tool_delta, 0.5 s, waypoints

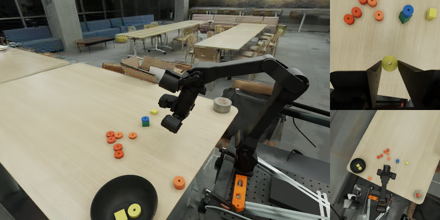R 32 423 566, -30 94 15, 43 -1 90, 31. Camera 515, 0 52 85, 100 0 0

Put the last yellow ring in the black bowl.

R507297485516501457469
